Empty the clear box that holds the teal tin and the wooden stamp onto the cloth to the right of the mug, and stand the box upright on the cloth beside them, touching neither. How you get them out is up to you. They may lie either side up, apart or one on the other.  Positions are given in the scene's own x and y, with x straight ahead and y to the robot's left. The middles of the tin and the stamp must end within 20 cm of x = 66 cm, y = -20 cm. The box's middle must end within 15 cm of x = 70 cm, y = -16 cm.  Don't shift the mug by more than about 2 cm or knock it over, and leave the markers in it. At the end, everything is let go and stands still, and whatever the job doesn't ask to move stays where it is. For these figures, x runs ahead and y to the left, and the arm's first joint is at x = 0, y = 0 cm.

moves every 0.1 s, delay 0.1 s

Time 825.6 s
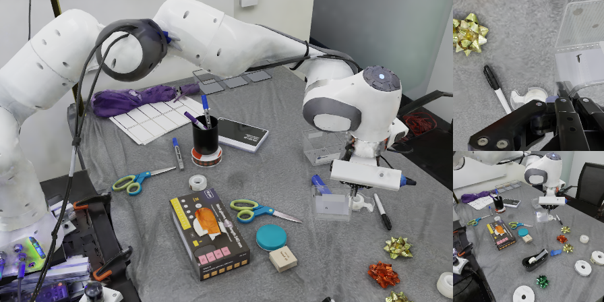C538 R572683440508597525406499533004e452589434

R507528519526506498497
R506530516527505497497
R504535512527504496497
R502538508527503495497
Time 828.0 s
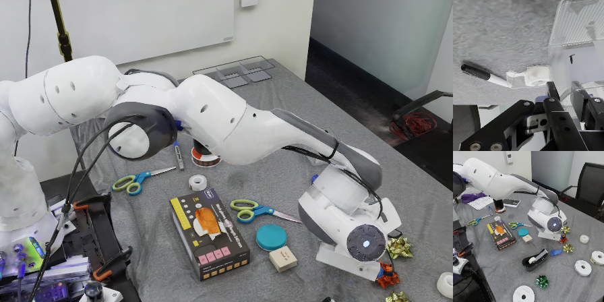C538 R574706443518561577407484534020e459608412

R501497499
R501495498499500500516
R500494497499500500516
R500485496499500501529
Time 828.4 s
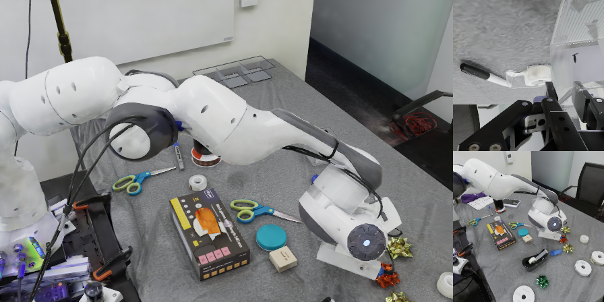C538 R574705443519561577407485534033e459608412

R501475495499500501519
R499463488499500501533
R497454482499500502527
R492452472499501502536
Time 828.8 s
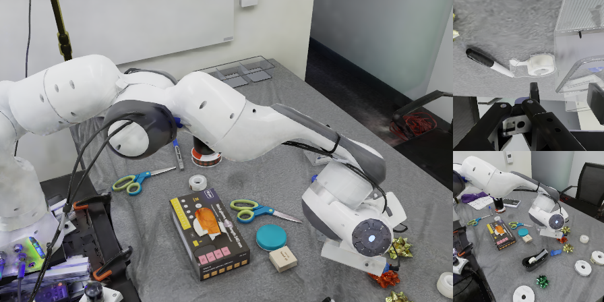C538 R576698442519560578407487533061e458606412

R487454464499501503527
R484469470499501503517
R482484480499500504508
R483495491499500504500
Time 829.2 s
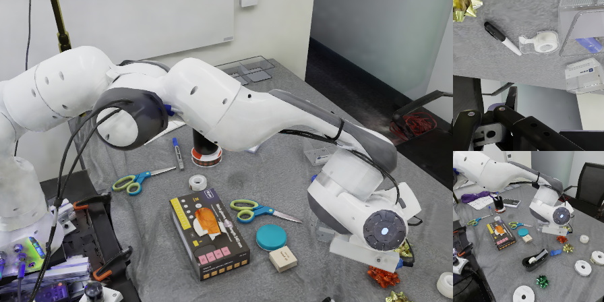C538 R577686433521560578407488534088e457601409

R484501498499500504500
R486502500499500504500
R487501500499500504500
R488500500499500503500
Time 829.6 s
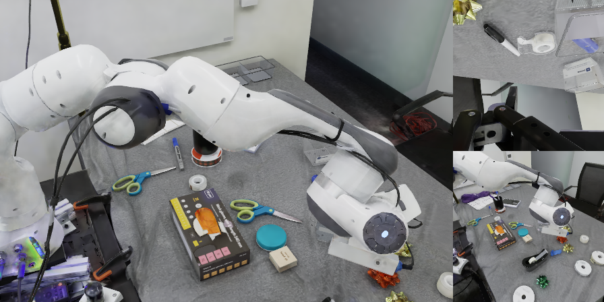C538 R576686432519560577407487534088e456599409

R490500501
R493501500
R496503500
R499503499
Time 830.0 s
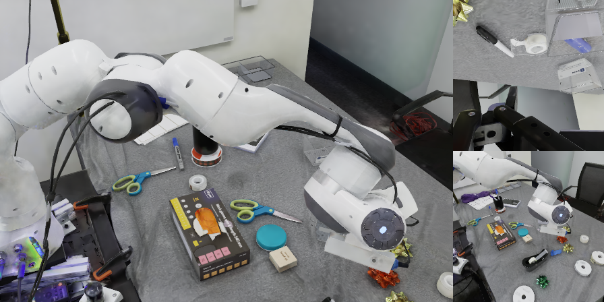C538 R573686433518561577407485533088e456597409

R501503499
R503502499
R504501499
R504501499
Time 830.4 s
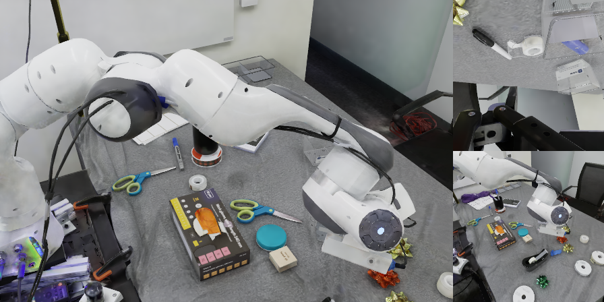C538 R572686433518561577407484534088e455596409

R504500499
R503500499
R502500499
R502500500
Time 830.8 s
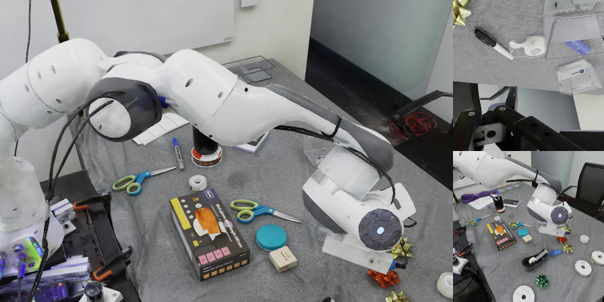C538 R573686433518561577407485534088e456596409

hold
hold
hold
hold
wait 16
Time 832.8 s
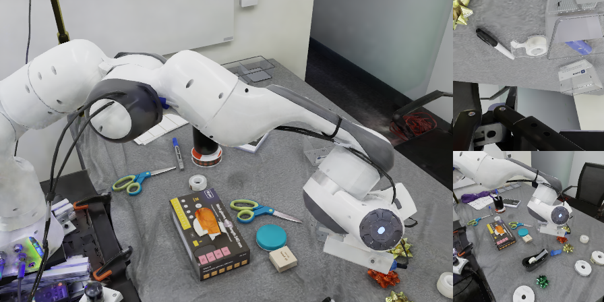C538 R573686433518561577407485534088e456597409

done
